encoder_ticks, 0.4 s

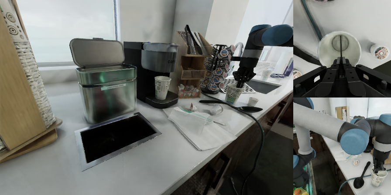R joints -228 -74 92 -106 -91 341, 484 -347 126, -4 3 -100, -50 -87 0, 3. Camera 264 484 324, 73 -53 -42, -57 -82 5
-550,1211,3098,838,1017,5933,3

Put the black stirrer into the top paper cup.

-548,1156,3011,947,1020,5882,0
